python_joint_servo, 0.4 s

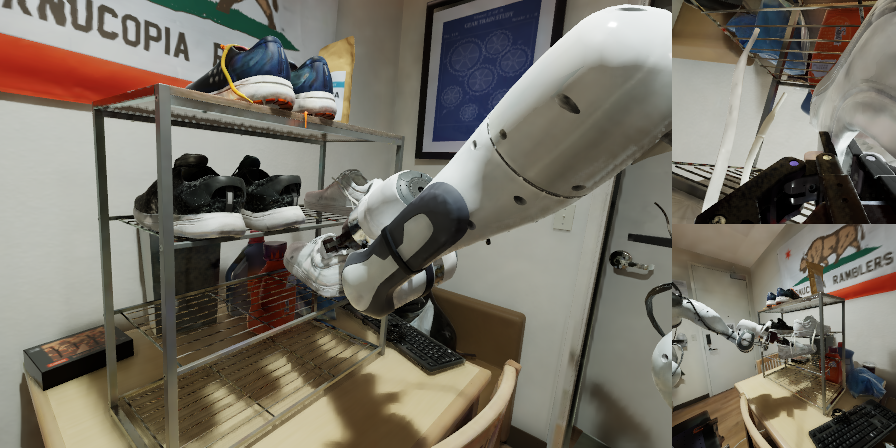R joints 84 35 -87 -138 25 193 3, 654 -102 362, 75 -47 -46, 41 88 -24, 9. Camera 191 497 541, 62 -77 -16, -77 -63 6
arm.servo_j([1.458, 0.608, -1.519, -2.416, 0.440, 3.363, 0.046])
arm.gripper.move(0.009)

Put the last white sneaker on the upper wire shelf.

arm.servo_j([1.824, 0.629, -1.832, -2.584, 0.478, 3.227, -0.041])
arm.gripper.move(0.000)
